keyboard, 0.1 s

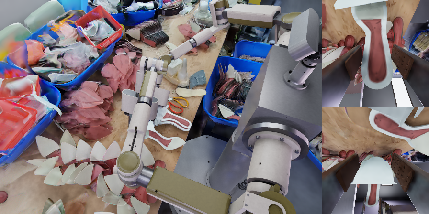R -66 963 610, -24 58 -78, 97 6 -25, 55. L -104 833 474, -14 91 -40, 92 -3 -38, 52. Camera 1073, 0 81 58, 100 0 0

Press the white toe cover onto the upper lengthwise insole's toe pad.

R> a1 r2 s1 k2 j1 x24 L> x26
